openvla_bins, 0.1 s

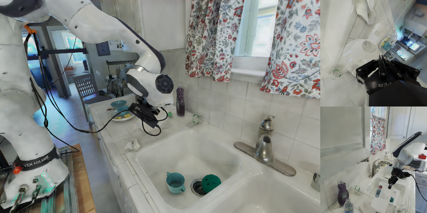R -77 18 841, -26 28 93, -80 -60 -5, 2. Camera 532, -8 -92 -39

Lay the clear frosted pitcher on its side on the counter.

131 133 127 141 121 128 0
